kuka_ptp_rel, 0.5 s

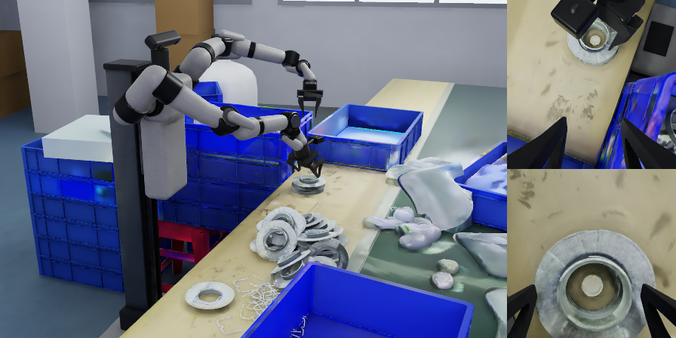R joints -39 -35 -57 -45 21 60 -11, 420 311 54, 15 43 -89, 93 -37 -2, 88. L joints -52 94 -48 -86 33 -9 -79, 379 457 238, 13 -45 -88, -96 -28 0, 44. Camera 921 -1651 801, -32 88 -34, 94 35 0

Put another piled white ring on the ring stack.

R: PTP_REL {A1 3.38, A2 24.89, A3 5.99, A4 -39.92, A5 18.30, A6 14.09, A7 14.39}
R: GRIP(90.0)
L: GRIP(45.3)
